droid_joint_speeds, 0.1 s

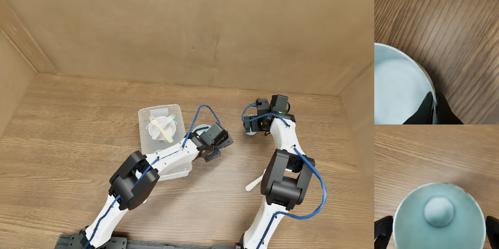R joints -12 125 97 -37 -11 -22, 518 -324 77, 45 10 -89, 21 -98 -1, 92. L joints -45 133 103 -31 -4 17, 400 -140 42, 37 -28 -88, -84 -51 -19, 5. Camera 19 -40 924, 48 1 -88, 7 -100 2

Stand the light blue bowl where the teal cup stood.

[0.00, -0.02, -0.02, 0.00, 0.01, -0.02, 0.01, -0.01, -0.01, -0.02, 0.02, -0.03, 0.01, 0.59]
